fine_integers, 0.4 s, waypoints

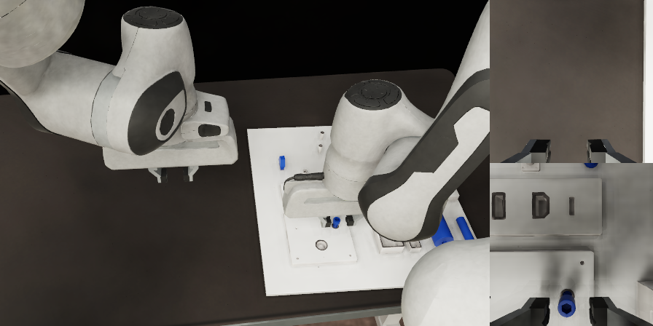R 350 -215 36, 0 -1 -100, -6 -100 1, 31. L 408 57 129, 0 0 -100, -6 -100 0, 27. Camera -98 27 708, 66 -11 -74, -14 -99 2
35008,-21521,3620,31317,-982,25,3054,40812,5670,12875,31387,-900,-45,2692

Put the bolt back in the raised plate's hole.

35086,-21357,3402,31478,-946,216,3244,40835,5709,12877,31384,-806,-5,2811
